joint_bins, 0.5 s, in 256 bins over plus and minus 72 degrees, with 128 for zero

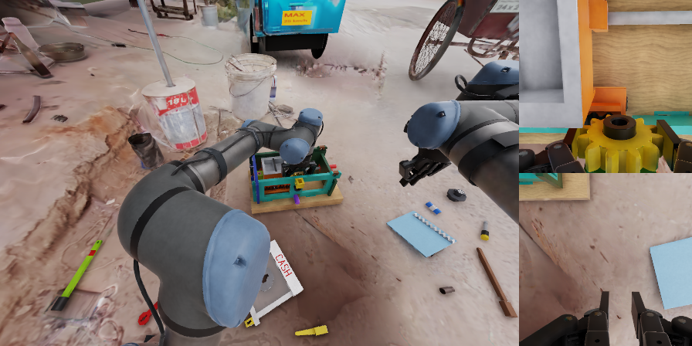R joints -88 -87 -96 -88 91 -9, 469 -421 305, -1 0 -100, 18 -98 0, 22. L joints -114 -127 -69 -76 92 -35, 607 -107 131, -1 4 -100, 18 -98 -4, 67. Camera 94 4 750, 66 6 -75, 6 -100 -3

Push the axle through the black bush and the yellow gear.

128 128 128 128 128 128 64 128 128 127 130 128 128 77
